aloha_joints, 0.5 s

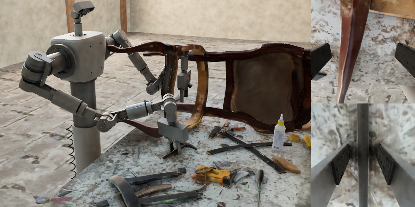R joints 153 -103 -106 -42 18 97 -46, 573 -52 15, 7 20 -98, 93 -36 -1, 38. L joints -125 -84 108 -111 -23 140 -30, 483 430 143, 1 1 -100, 0 -100 -1, 94. Camera 1027 -1615 874, -32 88 -34, 94 34 0
[-2.188, -1.459, 1.883, -1.929, -0.410, 2.446, -0.525, 1.00, 2.662, -1.792, -1.852, -0.738, 0.320, 1.692, -0.803, 0.40]

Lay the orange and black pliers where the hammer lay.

[-2.188, -1.459, 1.883, -1.929, -0.410, 2.446, -0.525, 1.00, 2.679, -1.794, -1.845, -0.755, 0.321, 1.725, -0.796, 0.40]
